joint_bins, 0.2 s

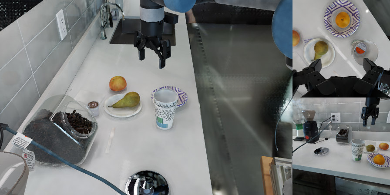R joints -222 -73 81 -98 -90 76, 547 -313 233, 0 0 -100, -88 47 0, 85. Camera 357 480 666, 21 -79 -58, -97 -26 0

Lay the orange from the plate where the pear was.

128 129 125 129 128 128 254
